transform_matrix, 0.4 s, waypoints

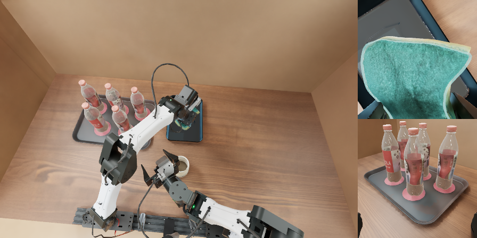R 219 77 196, 73 67 -12, 67 -74 -1, 97. L 455 -39 140, 38 -24 -90, -52 -86 1, 55. Camera 26 -20 895, 48 2 -88, 8 -100 2
right matrix: 0.099 0.671 0.735 0.219 0.077 -0.741 0.667 0.077 0.992 -0.009 -0.124 0.196; gripper: 0.097
left matrix: 0.768 -0.517 0.378 0.455 -0.461 -0.856 -0.235 -0.039 0.445 0.006 -0.895 0.140; gripper: 0.055

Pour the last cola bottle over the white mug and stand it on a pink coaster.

right matrix: 0.083 0.684 0.725 0.214 0.089 -0.729 0.678 0.062 0.993 0.008 -0.122 0.200; gripper: 0.098
left matrix: 0.809 -0.483 0.336 0.467 -0.445 -0.876 -0.187 -0.039 0.384 0.002 -0.923 0.064; gripper: 0.030
